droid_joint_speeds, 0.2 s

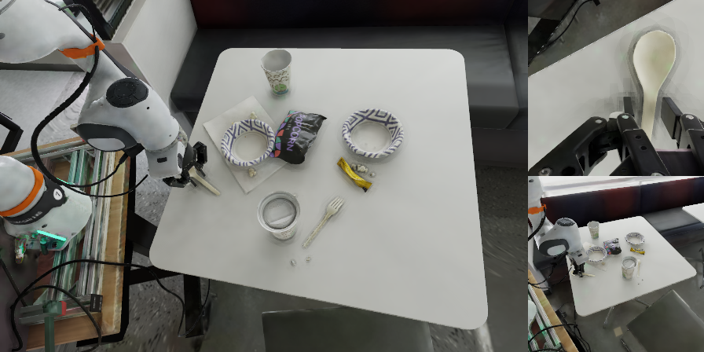R joints 15 16 0 -163 23 180 38, 335 54 19, 0 1 -100, 74 68 0, 32. Camera 587 -370 733, -8 47 -88, 97 -14 -17

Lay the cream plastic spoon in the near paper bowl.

[0.01, -0.01, -0.01, -0.01, 0.00, 0.01, -0.03, 1.00]
